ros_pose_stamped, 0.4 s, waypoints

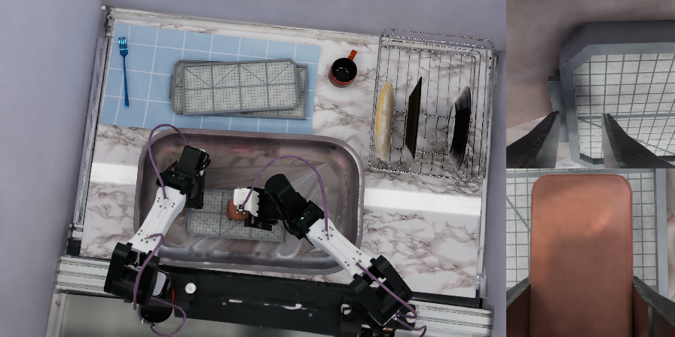R 231 79 62, -6 78 -62, 100 4 -5, 52. L 236 240 41, 6 -2 -100, 5 -100 2, 26. Camera 148 55 1505, 14 2 -99, 13 -99 0
right_pose: {position: {x: 0.2305, y: 0.0795, z: 0.0624}, orientation: {x: -0.632, y: -0.641, z: -0.285, w: 0.330}}
right_gripper: {position: 0.0517}
left_pose: {position: {x: 0.2356, y: 0.2402, z: 0.0405}, orientation: {x: 0.999, y: 0.026, z: 0.029, w: 0.011}}
left_gripper: {position: 0.0264}

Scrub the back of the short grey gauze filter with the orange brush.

right_pose: {position: {x: 0.2945, y: 0.0474, z: 0.1234}, orientation: {x: -0.617, y: -0.641, z: -0.313, w: 0.333}}
right_gripper: {position: 0.0121}
left_pose: {position: {x: 0.2261, y: 0.2300, z: 0.0938}, orientation: {x: 0.995, y: -0.057, z: 0.068, w: 0.037}}
left_gripper: {position: 0.0275}
